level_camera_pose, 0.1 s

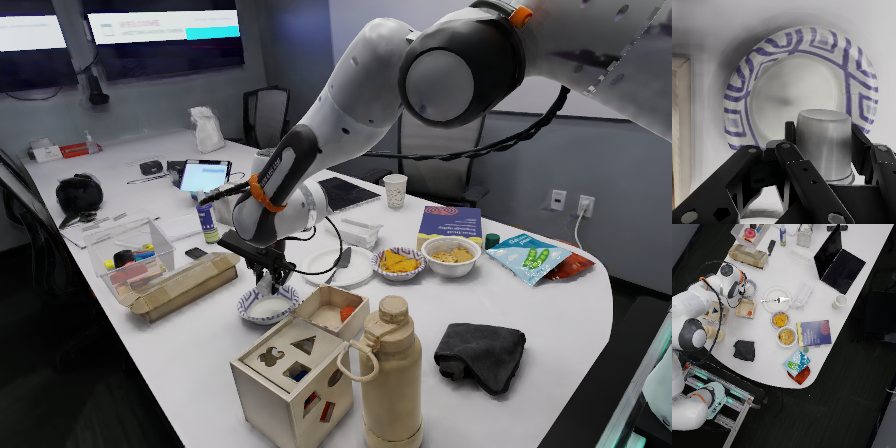R -213 513 770, -22 97 12, -85 -25 47, 43. Camera 592, -4 43 90, 100 9 0
R447628443478597512415475547043

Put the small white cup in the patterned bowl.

R446629442478597513415475547003
